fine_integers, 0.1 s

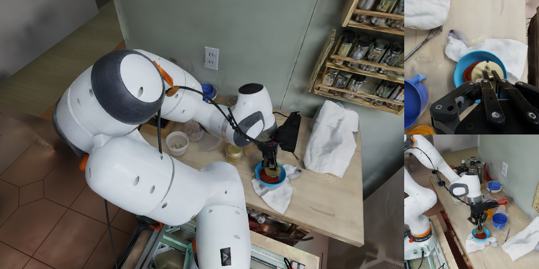R 333 -106 104, -1 -39 -92, -100 4 0, 11. Camera -202 -32 854, 60 22 -77, 35 -94 0
33319,-10555,10418,19610,-20372,4029,1084

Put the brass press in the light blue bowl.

34492,-10597,8251,19819,-20386,3808,2
